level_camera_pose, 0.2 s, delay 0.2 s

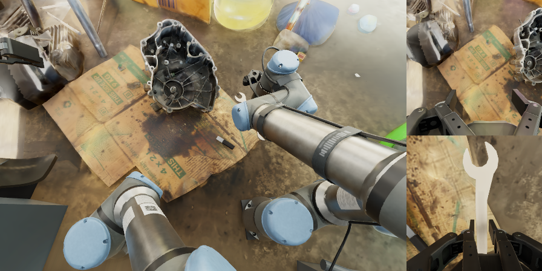R 234 689 378, -1 100 2, 92 0 40, 25. L -384 320 287, -8 87 48, 99 2 13, 88. Camera 755, 3 93 37, 100 -3 0
R559672345499600502592500540025 L404580322492587548599502513088

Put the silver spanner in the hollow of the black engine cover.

R538654353496600508589500545000
